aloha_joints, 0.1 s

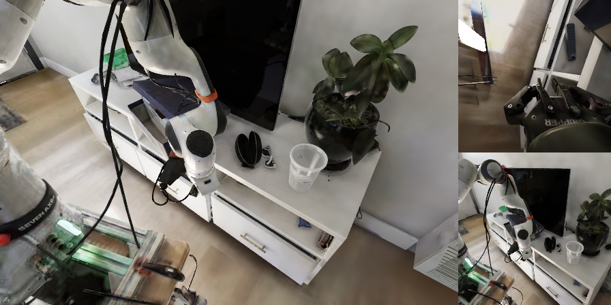R joints -15 50 -14 -128 106 151 -40, 350 -207 473, 26 22 -94, 96 0 26, 32. Camera -113 -480 1203, 65 22 -72, 32 -95 0
[-0.257, 0.878, -0.249, -2.243, 1.846, 2.637, -0.694, 0.36]

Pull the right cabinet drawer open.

[-0.268, 1.018, -0.258, -2.102, 2.021, 2.691, -0.728, 0.36]
